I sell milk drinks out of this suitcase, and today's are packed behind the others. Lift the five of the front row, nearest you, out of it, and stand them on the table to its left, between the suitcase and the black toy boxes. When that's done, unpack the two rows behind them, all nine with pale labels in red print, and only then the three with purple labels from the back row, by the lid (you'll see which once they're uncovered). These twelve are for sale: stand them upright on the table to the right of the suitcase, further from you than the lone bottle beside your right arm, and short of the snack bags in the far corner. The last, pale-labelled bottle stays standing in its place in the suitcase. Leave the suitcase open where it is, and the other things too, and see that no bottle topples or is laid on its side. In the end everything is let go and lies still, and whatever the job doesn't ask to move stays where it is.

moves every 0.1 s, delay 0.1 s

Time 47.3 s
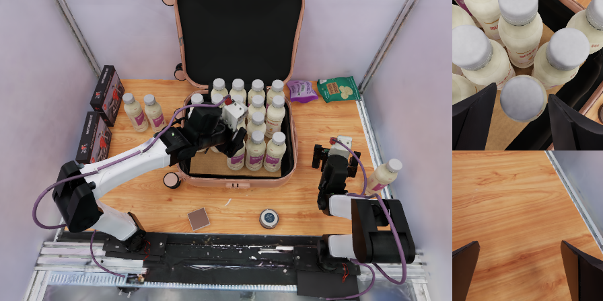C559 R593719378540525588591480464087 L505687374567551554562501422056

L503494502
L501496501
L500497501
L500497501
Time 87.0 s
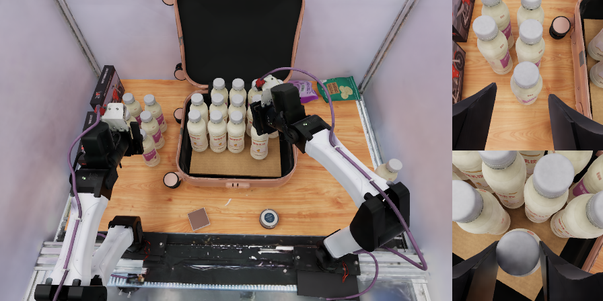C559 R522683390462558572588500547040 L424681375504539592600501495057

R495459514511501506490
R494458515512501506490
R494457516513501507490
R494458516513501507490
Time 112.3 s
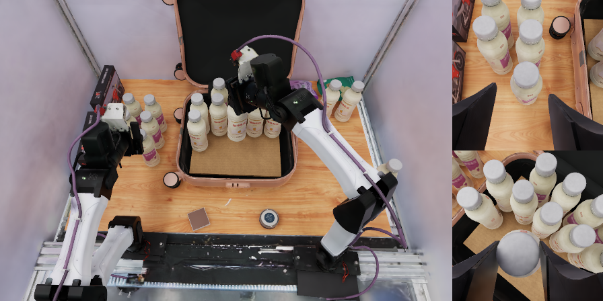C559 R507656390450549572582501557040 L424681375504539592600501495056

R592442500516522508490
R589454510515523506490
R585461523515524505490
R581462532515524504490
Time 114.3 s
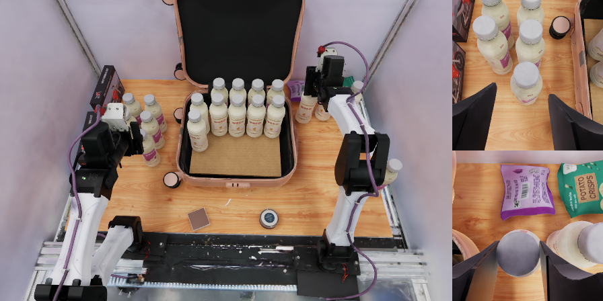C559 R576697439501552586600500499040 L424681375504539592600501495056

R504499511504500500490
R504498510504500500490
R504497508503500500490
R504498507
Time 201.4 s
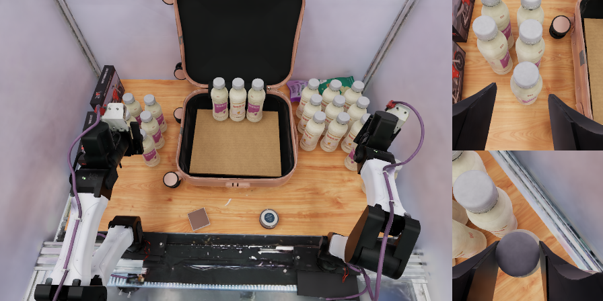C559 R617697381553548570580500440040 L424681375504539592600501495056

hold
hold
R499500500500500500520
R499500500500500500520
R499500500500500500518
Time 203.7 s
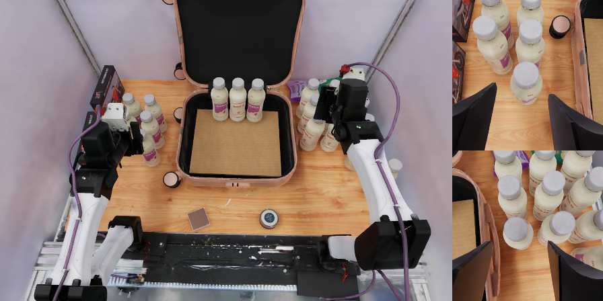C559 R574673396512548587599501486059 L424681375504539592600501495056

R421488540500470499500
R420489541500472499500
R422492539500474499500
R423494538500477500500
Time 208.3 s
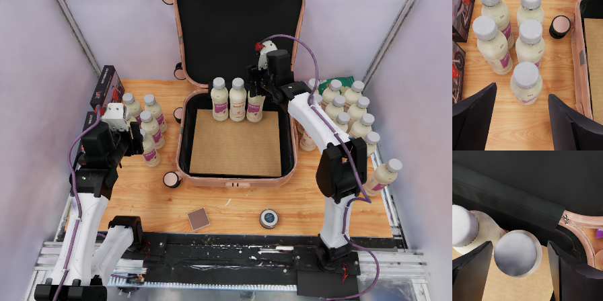C559 R523683430470548582594500535059 L424681375504539592600501495056

R500500499500500501466
R500500499500500500476
R501500499499500500485
R501500499499500500485
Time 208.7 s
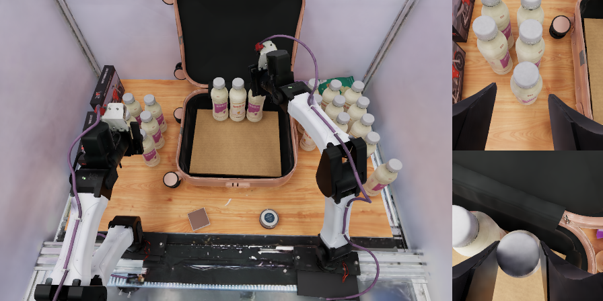C559 R522683430470548582594500535040 L424681375504539592600501495056

R501500499499500500485
R501487499500500500490
R502474500501501501490
R504451499
R505429499503501501490
R508421494504501502490
R514429485502502501490
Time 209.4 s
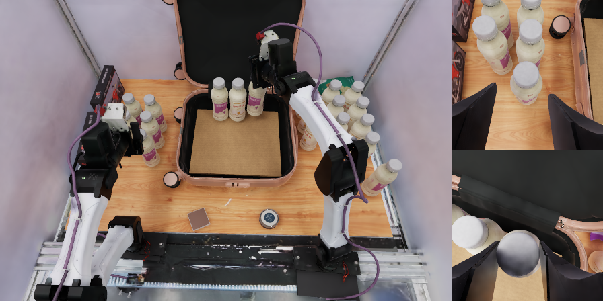C559 R522670430469546583594500535040 L424681375504539592600501495056

R526451469498503500490
R535467459496504499490
R547479444495506498490
R555471430498507499490
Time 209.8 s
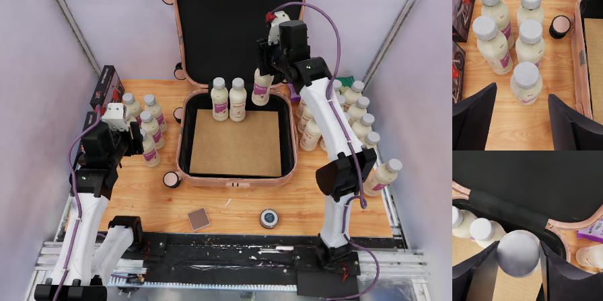C559 R528656424471546584594500533040 L424681375504539592600501495056

R561465422503509501490
R562463423506510502490
R565477430506512502490
R565491438505514501490
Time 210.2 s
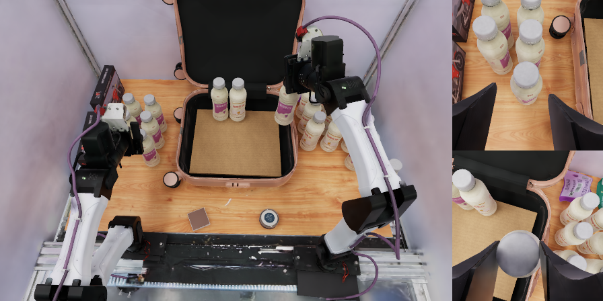C559 R546651401479548585597500524040 L424681375504539592600501495056

R565510452503517501490
R565519464502518500490
R564529480503520500490
R564535492505520500490
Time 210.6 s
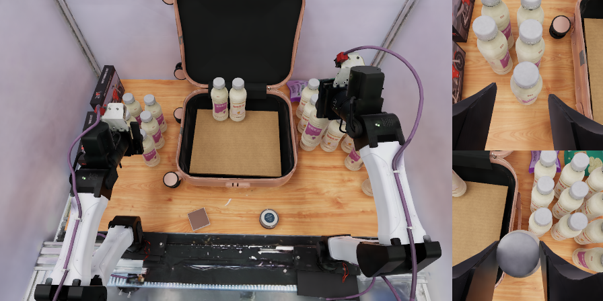C559 R568656383495550587600500506040 L424681375504539592600501495056

R559545503507519500490
R555548510508517499490
R544543516510513499490
R537537519512510498490
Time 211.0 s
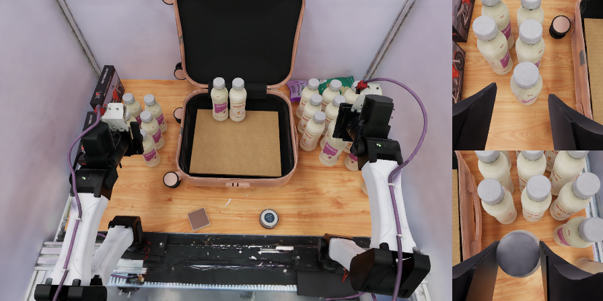C559 R587679379513555583599500485040 L424681375504539592600501495056

R526525520513507498490
R518519519513504497490
R511508518512502497490
R508503516511501498490
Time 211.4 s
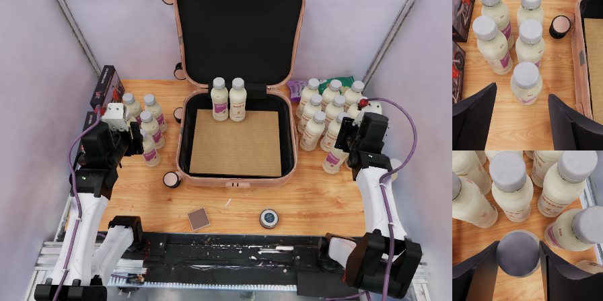C559 R594695380520553583597500477040 L424681375504539592600501495056

R506499513508501498490
R505501508504501499490
R504501506
R503501504
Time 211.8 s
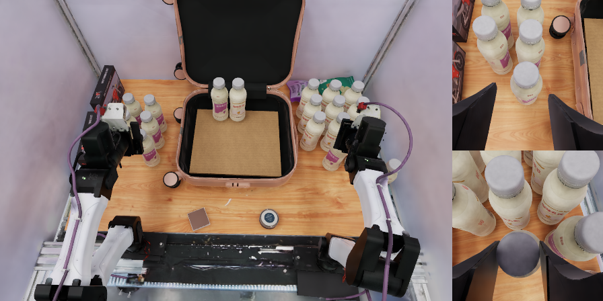C559 R595697383520548585597500477040 L424681375504539592600501495056

R503501503
R503501502
R503501502
R503501502
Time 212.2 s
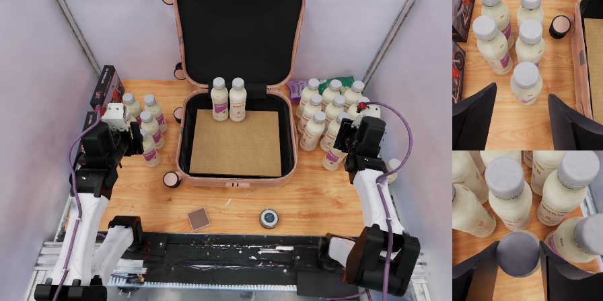C559 R595697383521548585597500477040 L424681375504539592600501495056

R502501502
R502501502
hold
hold
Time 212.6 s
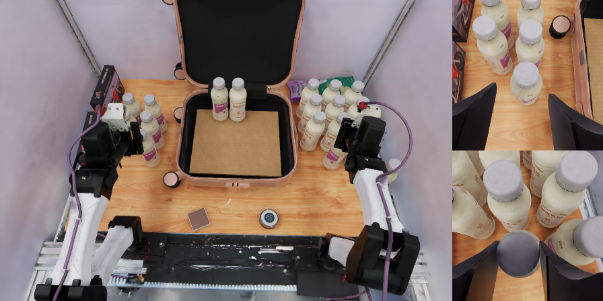C559 R595697384521547586597500476040 L424681375504539592600501495056

hold
hold
hold
R500501499499500501520
R500501499499500501520
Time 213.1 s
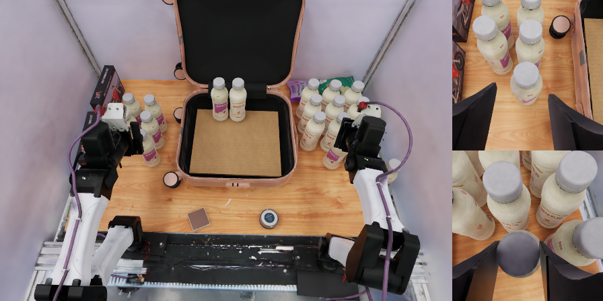C559 R596697384521547586597500476041 L424681375504539592600501495056

R500501499499500500517
hold
R498499499
R498499499
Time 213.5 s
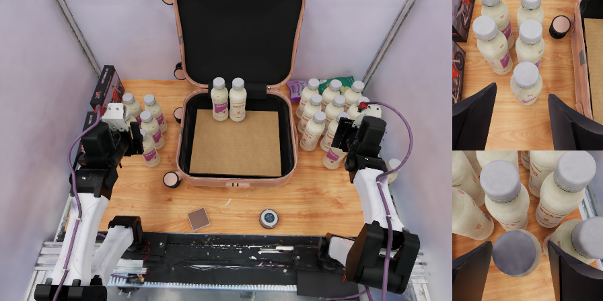C559 R596697384521548585597500476059 L424681375504539592600501495056

R498499499
R497486491
R495473482
R493459476
R491445476504499499500
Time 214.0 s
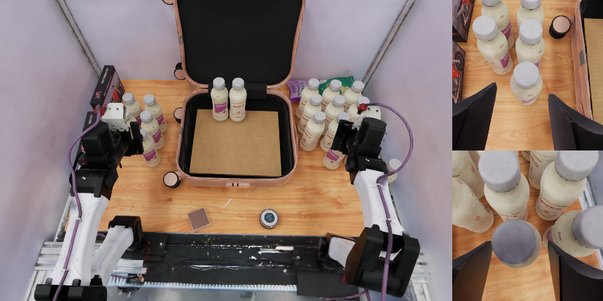C559 R595697380521551584597500476059 L424681375504539592600501495056

R479446489504496499500
R465457500502492500500
R445469515500488500500
R435476524501488499500
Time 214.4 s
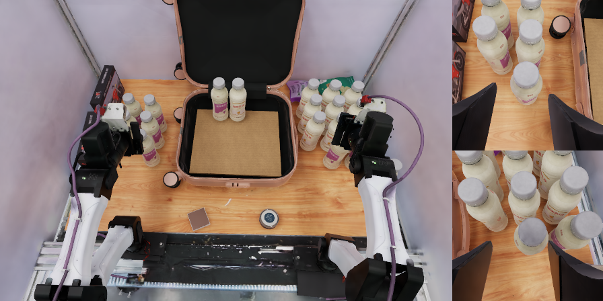C559 R587681378515545588599500483059 L424681375504539592600501495056

R431479531503492498500
R432478534506496497500
R436475538509502498500
R437469542513506499500
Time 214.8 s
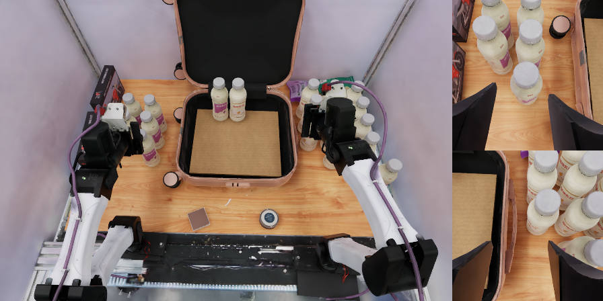C559 R562679386500548588600498501059 L424681375504539592600501495056

R437467545516509500500
R437466545518511501500
R437467545518513502500
R437468545518514503500
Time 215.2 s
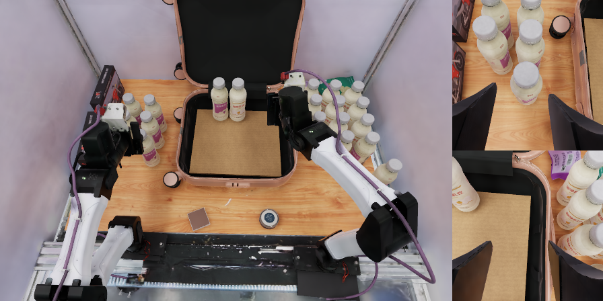C559 R538677397501542591600494501059 L424681375504539592600501495056

R436469545517513504500
R435472544516512504500
R435476542513510504500
R435479540512508504500
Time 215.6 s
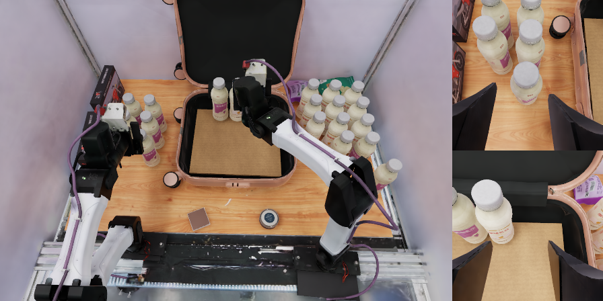C559 R514674411506532594600495495059 L424681375504539592600501495056

R443485535509505504500
R452491529506503502500
R468497521503502501500
R479499516
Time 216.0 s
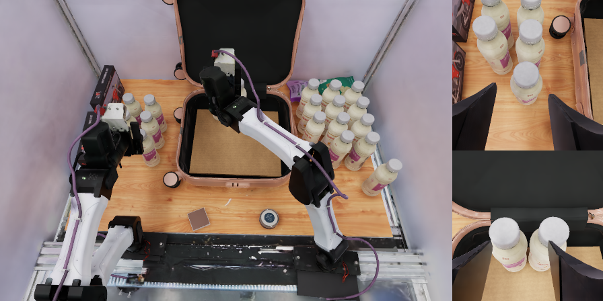C559 R493672423506525597600499494059 L424681375504539592600501495056

R492500506
R498496501
R501495498
R501493498
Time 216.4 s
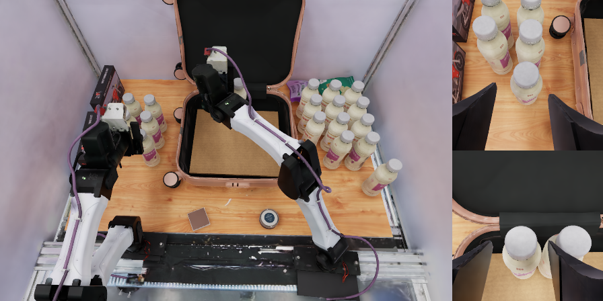C559 R490673427506525597600499494059 L424681375504539592600501495056

R501492498
R500492498
R500493498
R500496499
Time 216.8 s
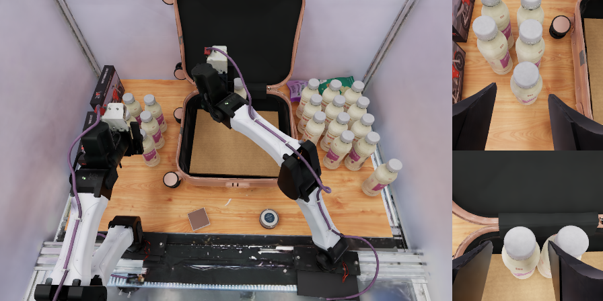C559 R490672426507524597600499493059 L424681375504539592600501495056

hold
R501502501
R500502501
hold
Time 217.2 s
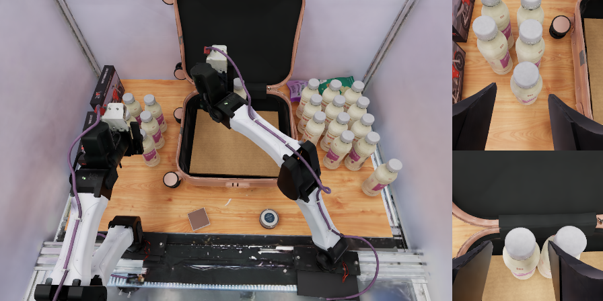C559 R490671426508523597600499492059 L424681375504539592600501495056

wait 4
R501507505
R501515509
R502524514
R501532517
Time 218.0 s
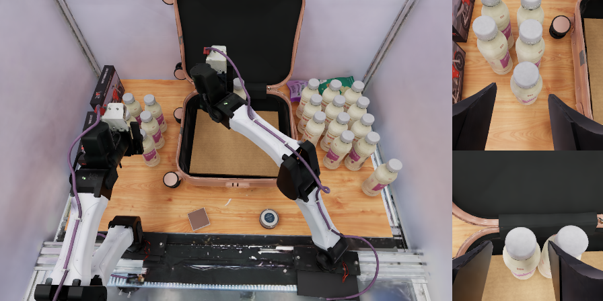C559 R489672427508523597600499492059 L424681375504539592600501495056

R502534517
R502530516
R501518511
R499509507
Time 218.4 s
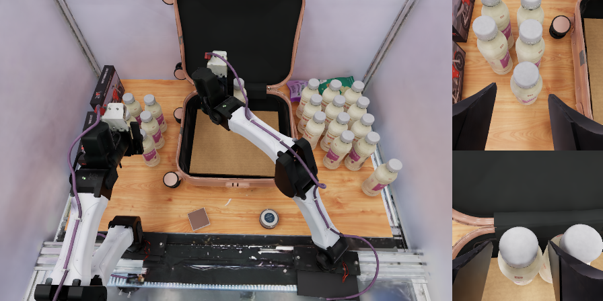C559 R490680430510524597600498490059 L424681375504539592600501495056

R499505505
R500505504
R500506504
R500507503
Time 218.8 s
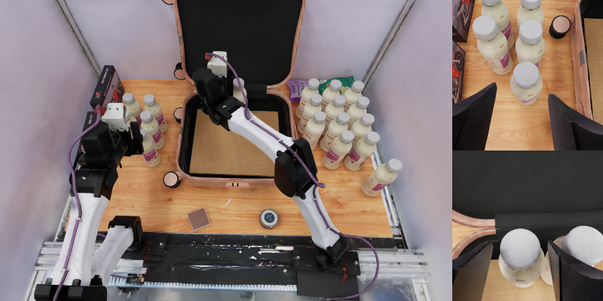C559 R490680431509524597600500491059 L424681375504539592600501495056

R501506503
R501505502
hold
hold
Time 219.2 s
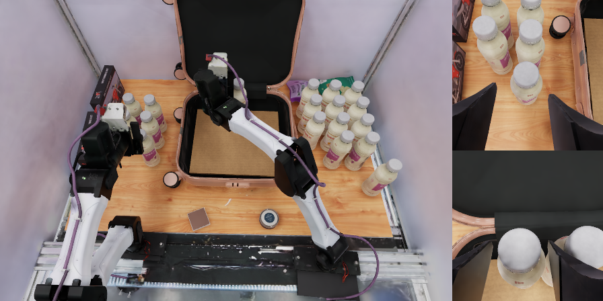C559 R490682432508524597600500492059 L424681375504539592600501495056

hold
hold
hold
R500499499500500499465
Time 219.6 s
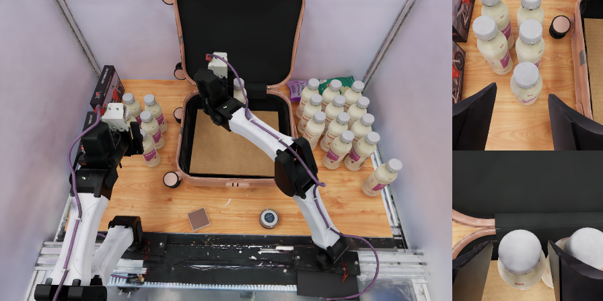C559 R490682432507524597600499492059 L424681375504539592600501495056

R501499499500500499465
R500499499500500500476
R500499499500500500485
R500499499499500500485
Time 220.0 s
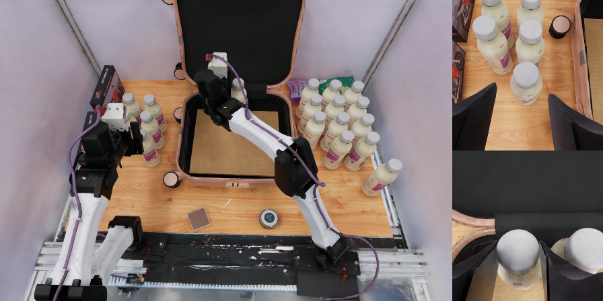C559 R490682432507523597600499493040 L424681375504539592600501495056

R501500499499500500485
R500489495500499500490
R499478490501499501490
R498458480501498501490
R498438470502497502490
R501419459502494502490
R503401452505491505490
R517398451506489506490
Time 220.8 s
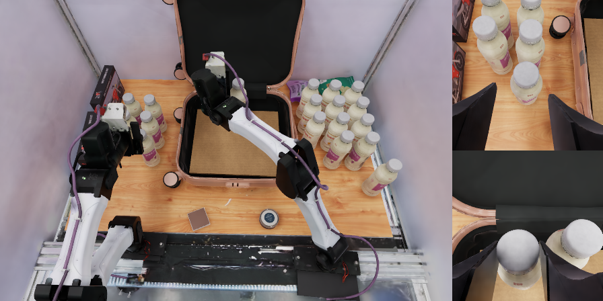C559 R489678426505528596600495496040 L424681375504539592600501495056

R529405452507487507490
R547427451505485505490
R557450451503482502490
R568464458503481501490
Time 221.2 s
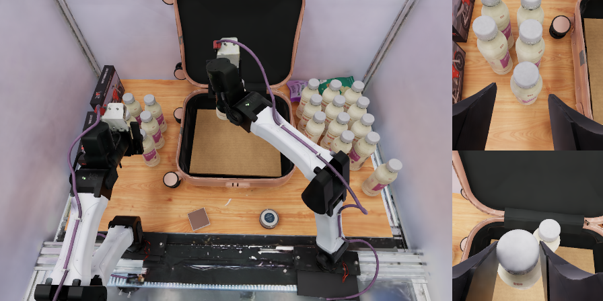C559 R497655411492525597600499509040 L424681375504539592600501495056

R571465464505480502490
R569464467506482504490
R565465468507483504490
R564472468507488503490
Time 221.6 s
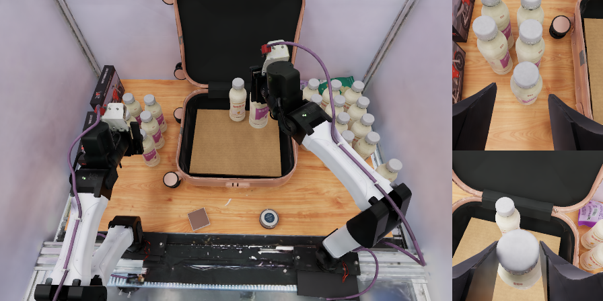C559 R524649400480526595598499520040 L424681375504539592600501495056

R565482468505492501490
R567495470503501500490
R568502472502507500490
R562513477502511500490
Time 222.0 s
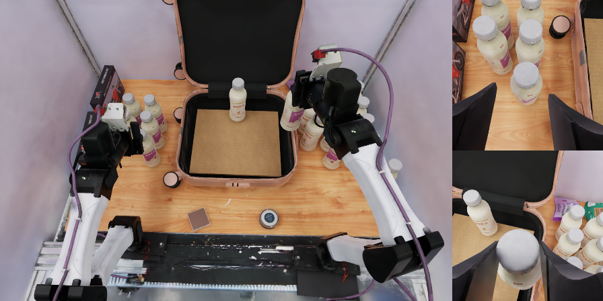C559 R550646391482522596598500519040 L424681375504539592600501495056

R557520482502513500490
R544531489503511500490
R534536495505509500490
R522545502507506500490
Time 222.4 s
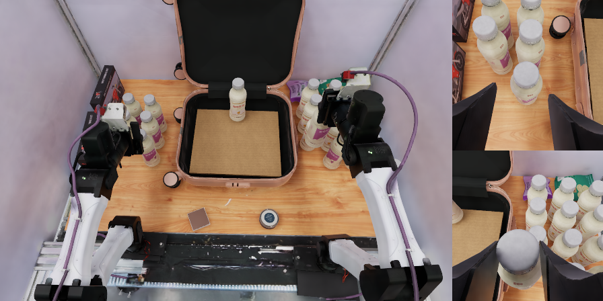C559 R569659384497527596600500503040 L424681375504539592600501495056

R515548506509504500490
R508544510512501500490
R505536512513500500490
R502520513515500500490
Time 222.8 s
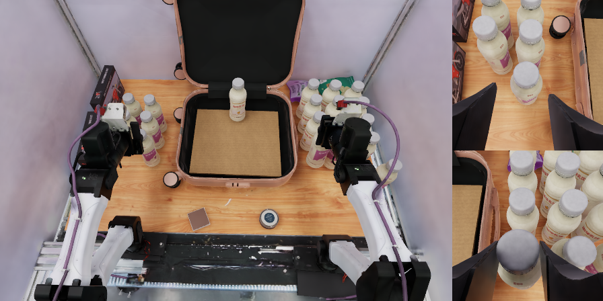C559 R575686382503534594600500497040 L424681375504539592600501495056

R500508515516499500490
R500499515515499500490
R499494514514499500490
R500496509508499500490
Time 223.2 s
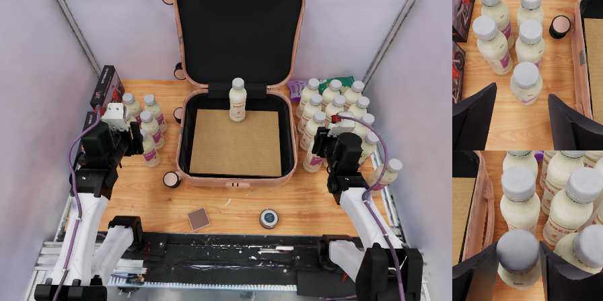C559 R575696384503528596600500497041 L424681375504539592600501495056

R500501505503499500490
R499501504
R499501503
R499501502
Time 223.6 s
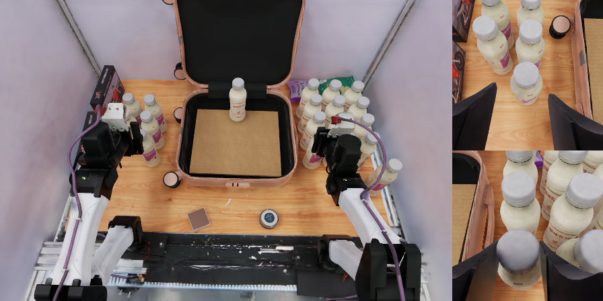C559 R575696385503524597600500497041 L424681375504539592600501495056

R499501502
R499501502
R499501502
hold
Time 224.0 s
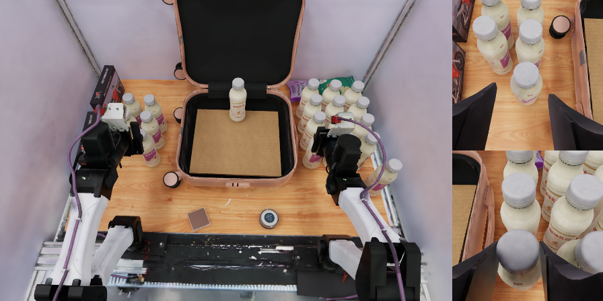C559 R575696385502524597600500498041 L424681375504539592600501495056

hold
hold
hold
R500501499500500501519
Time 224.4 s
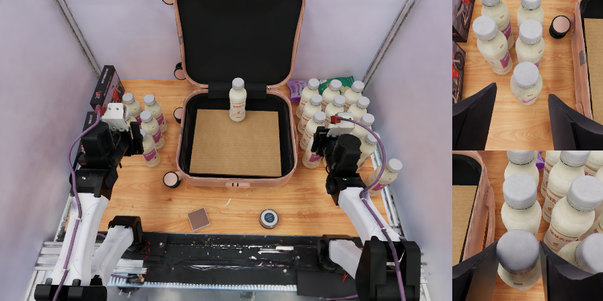C559 R575696385502524597600500498041 L424681375504539592600501495056

R500501499500500501519
R500501499500500500517
R501498501
R501496501
